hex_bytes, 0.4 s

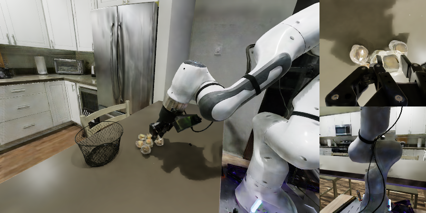R 10 322 501, -30 93 21, -72 -8 -68, 36. Camera 408, 2 34 94, 100 -7 0

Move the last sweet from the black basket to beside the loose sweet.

86D7B386D80E80B7F298F
